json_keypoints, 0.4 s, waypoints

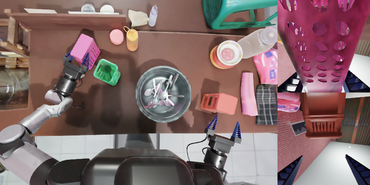R 178 -430 199, 96 -27 4, 27 96 0, 103. L 516 303 141, 92 -40 3, 40 92 0, 69. Camera 266 13 863, 6 -2 -100, 2 -100 2
{"right": {"points": [63.0, -398.3, 195.0, 162.0, -489.5, 199.3, 194.9, -371.3, 199.4]}, "left": {"points": [405.4, 350.7, 136.8, 533.1, 343.8, 140.6, 498.0, 262.5, 140.4]}}

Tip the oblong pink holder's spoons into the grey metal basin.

{"right": {"points": [63.3, -397.7, 194.5, 162.1, -489.4, 199.6, 195.4, -370.5, 198.6]}, "left": {"points": [403.4, 350.5, 137.5, 537.9, 359.8, 140.6, 489.1, 246.4, 140.5]}}
